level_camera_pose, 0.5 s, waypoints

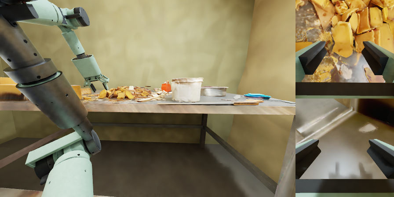R 793 749 151, 54 64 55, 69 3 -72, 75. L -282 41 604, 13 82 56, 98 -18 2, 63. Base. Head 46 10. Camera 97, 0 15 99, 100 0 0
R698687288554564555569503428075 L430510401513582556598482502063 B500500500 E500500

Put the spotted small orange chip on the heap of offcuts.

L429517406512580558598482504062
